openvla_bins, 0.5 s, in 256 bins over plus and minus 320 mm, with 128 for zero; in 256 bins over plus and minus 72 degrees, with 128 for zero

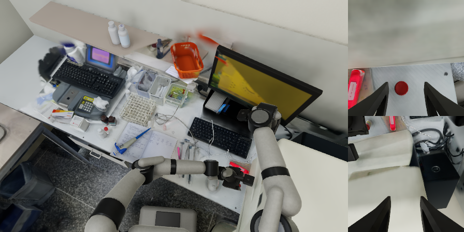R 366 73 787, 31 56 76, 53 -77 35, 36. L 325 339 982, 62 60 50, -43 80 -43, 43. Camera 1128, 1 -48 -88

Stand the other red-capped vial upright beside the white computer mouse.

128 128 128 128 128 128 103 100 105 112 127 127 128 124
